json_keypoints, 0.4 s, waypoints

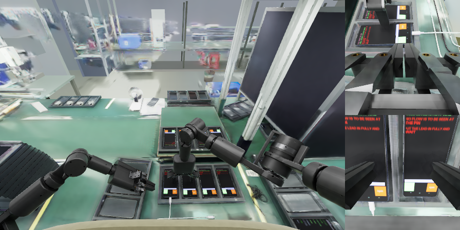R 482 -54 36, 0 0 -100, 3 -100 0, 77. L 429 98 87, 2 -71 -71, -100 -3 0, 2. Base. Camera 113 0 753, 80 0 -61, 0 -100 0
{"right": {"points": [481.3, -53.8, 156.2, 480.4, -5.7, 36.1, 482.9, -102.3, 36.2]}, "left": {"points": [426.9, 182.8, 171.6, 418.1, 97.9, 86.6, 440.5, 98.5, 86.5]}, "base": [0.0, 0.0, 0.000]}

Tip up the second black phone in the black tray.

{"right": {"points": [481.3, -53.7, 156.2, 480.4, -5.3, 36.1, 483.1, -102.6, 36.3]}, "left": {"points": [426.8, 182.7, 171.6, 417.1, 97.8, 86.5, 441.4, 98.5, 86.5]}, "base": [0.8, -19.6, 0.000]}
